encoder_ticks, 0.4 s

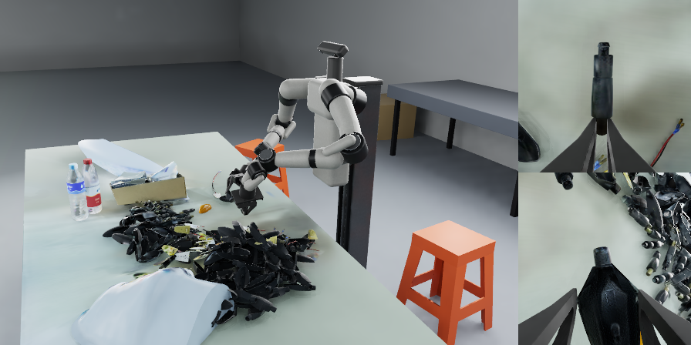R joints 5 53 -43 -134 -24 30 -10, 396 -27 78, 66 51 -55, 74 -31 60, 48. L joints -23 58 -41 -120 -6 36 -64, 397 140 77, -4 -37 -93, -100 -3 6, 8. Camera 903 1706 830, -32 -88 -34, -94 34 0
2102,2648,1560,519,1770,2385,1935,48,1786,2705,1584,681,1981,2453,1319,8

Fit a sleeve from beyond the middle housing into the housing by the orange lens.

2068,2665,1516,533,1743,2355,1948,4,1780,2680,1571,676,1969,2475,1322,0
